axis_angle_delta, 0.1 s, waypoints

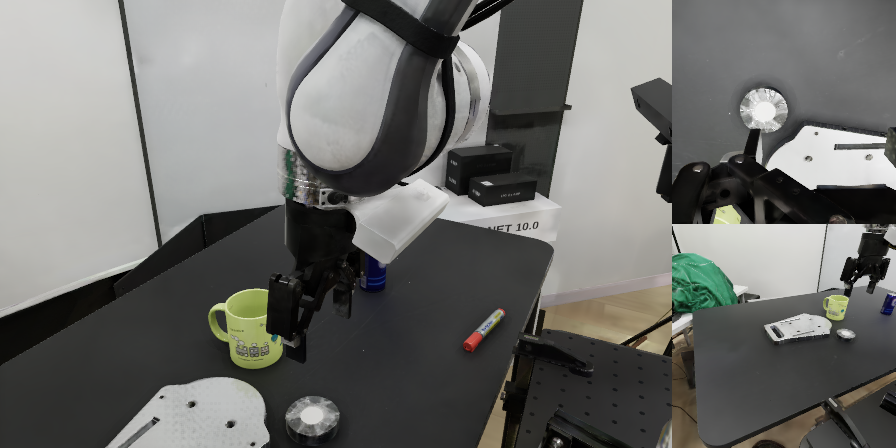R 370 -29 196, 2 2 -100, 6 100 2, 88. Camera 155 371 540, 40 -82 -42, -90 -44 0

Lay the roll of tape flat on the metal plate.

position: 2.1 -2.9 -5.8; rotation: 0.46 -0.70 -0.55 0.8
